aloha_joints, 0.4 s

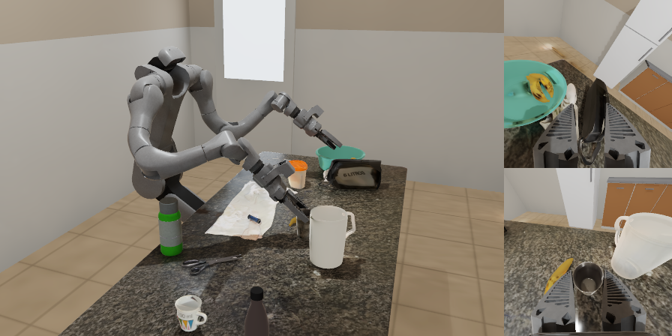R joints -49 -47 -24 -113 81 -56 -40, 634 -185 100, 69 16 -70, 23 -97 0, 73. L joints 57 8 -29 -116 -79 71 61, 635 416 188, 78 14 -61, 46 -78 42, 73. Camera 970 -1665 829, -32 88 -34, 94 34 0
[0.989, 0.140, -0.502, -2.028, -1.378, 1.235, 1.069, 0.60, -0.860, -0.815, -0.427, -1.978, 1.422, -0.981, -0.701, 0.61]

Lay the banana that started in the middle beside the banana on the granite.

[0.969, 0.229, -0.546, -1.931, -1.421, 1.165, 1.095, 0.62, -0.869, -0.824, -0.434, -1.976, 1.407, -0.972, -0.672, 0.84]
